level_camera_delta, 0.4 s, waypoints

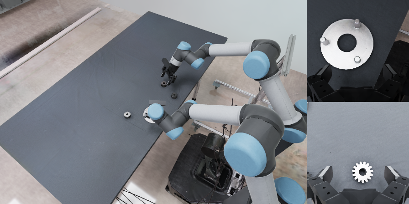R 82 1018 957, -40 90 -18, -41 0 91, 85. L 21 996 627, 4 90 44, 100 0 -10, 85. Camera 1081, 0 80 60, 100 0 0

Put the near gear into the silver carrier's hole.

R501506507500500500500 L500501500500500500501
